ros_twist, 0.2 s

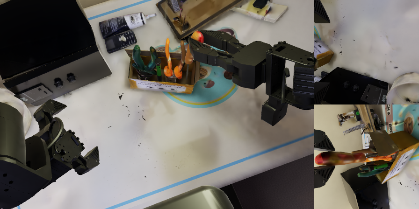R 404 -217 261, 76 38 -52, -27 92 27, 30. L 333 95 195, 34 -26 -90, 92 27 27, 108. Camera 144 -16 970, 22 -9 -97, -37 -93 0

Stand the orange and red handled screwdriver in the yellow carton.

right_twist: {linear: {x: -0.003, y: 0.000, z: -0.156}, angular: {x: 0.03, y: 0.05, z: 0.01}}
right_gripper: {position: 0.000}
left_twist: {linear: {x: 0.000, y: 0.000, z: 0.000}, angular: {x: 0.00, y: 0.00, z: 0.00}}
left_gripper: {position: 0.107}
